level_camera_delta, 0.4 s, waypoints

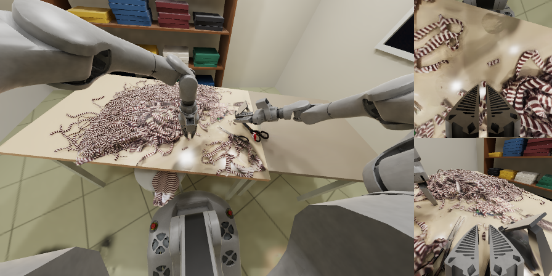R 242 541 612, -70 59 40, 50 0 87, 30. L -54 577 472, -1 100 1, -98 0 -18, 18. Base. Head -10 51. Camera 591, 7 78 63, 100 -9 0

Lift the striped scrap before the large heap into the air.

R500500500500500500502 L499501500500500500491 B500500500 E500500
